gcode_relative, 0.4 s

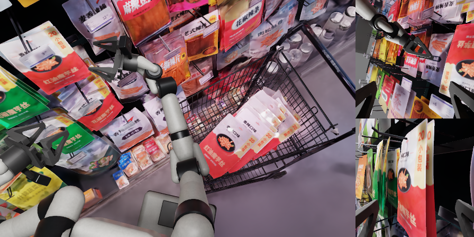R 513 218 1282, -14 93 35, 99 15 0, 89. L 244 220 1349, 84 -27 -46, 17 95 -25, 90. Camera 116 -202 1954, 32 17 -93, 19 -98 -11

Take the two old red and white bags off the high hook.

T1 G91 G1 X2.2 Y43.1 Z-5.1 A-0.1 B0.1 C-0.1 S89.2
T2 G91 G1 X-28.4 Y-14.7 Z-36.1 A1.9 B2.7 C-11.4 S89.4
